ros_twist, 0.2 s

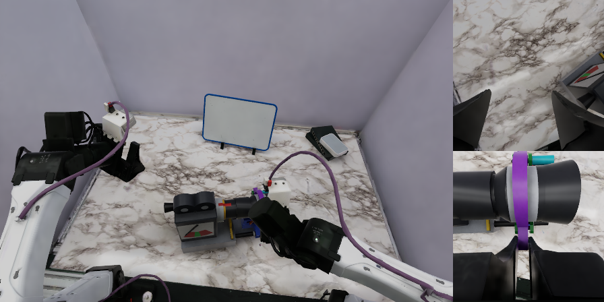R 193 -100 170, 69 17 -70, 22 -97 -1, 13. L 288 290 286, 73 -33 -60, -42 -91 -1, 81. Camera -77 5 810, 63 4 -78, 9 -100 3

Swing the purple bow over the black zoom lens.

right_twist: {linear: {x: 0.002, y: -0.002, z: -0.001}, angular: {x: -0.02, y: 0.02, z: 0.01}}
right_gripper: {position: 0.000}
left_twist: {linear: {x: 0.000, y: 0.000, z: 0.000}, angular: {x: 0.00, y: 0.00, z: 0.00}}
left_gripper: {position: 0.081}
